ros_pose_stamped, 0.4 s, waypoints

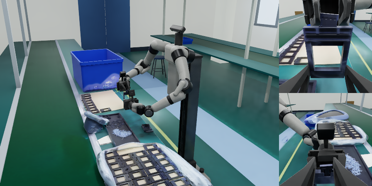R 407 42 238, -3 100 -4, 100 2 -4, 26. L 410 54 158, 3 -100 1, -100 -3 0, 51. Camera 920 1697 842, -32 -88 -34, -94 34 0
right_pose: {position: {x: 0.4067, y: 0.0418, z: 0.2376}, orientation: {x: -0.512, y: -0.506, z: -0.475, w: 0.506}}
right_gripper: {position: 0.0259}
left_pose: {position: {x: 0.4101, y: 0.0544, z: 0.1581}, orientation: {x: 0.506, y: -0.491, z: 0.509, w: 0.493}}
left_gripper: {position: 0.0513}

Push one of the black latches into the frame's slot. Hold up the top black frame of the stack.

right_pose: {position: {x: 0.4078, y: 0.0428, z: 0.2550}, orientation: {x: -0.509, y: -0.508, z: -0.477, w: 0.505}}
right_gripper: {position: 0.0258}
left_gripper: {position: 0.0103}
